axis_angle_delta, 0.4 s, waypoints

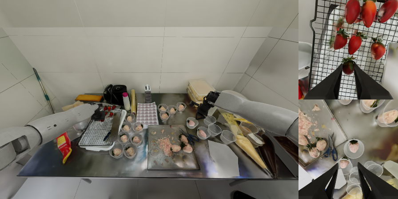R 675 -315 170, 9 15 -98, 86 -51 0, 51. L 705 477 94, 33 7 -94, 19 -98 -1, 30. Base. Camera 151 61 780, 77 1 -64, 1 -100 0

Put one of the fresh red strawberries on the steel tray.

right position: 0.0 0.0 0.0; rotation: 0.85 0.50 -0.13 0.1; gripper: 5.2
left position: 0.4 0.4 3.1; rotation: -0.17 -0.93 0.32 0.8; gripper: 2.9
base: 0.0 0.0 0.0
